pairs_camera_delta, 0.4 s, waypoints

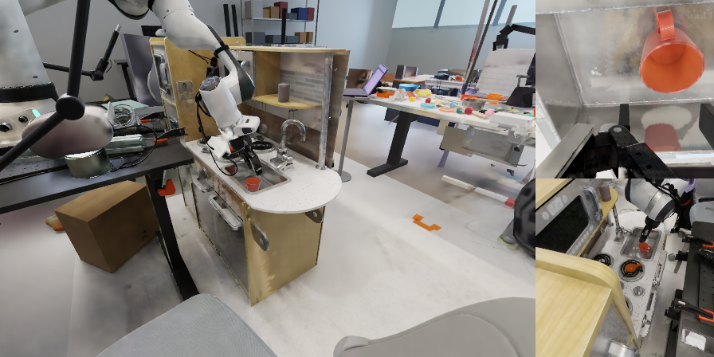R -48 -33 910, 33 72 61, -50 -41 76, 57. Camera 447, 0 -87 -49

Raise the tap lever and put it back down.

position x=+38 y=-31 z=-18 rotation rx=+12.3 ry=+3.3 rz=-16.9 grip=-16
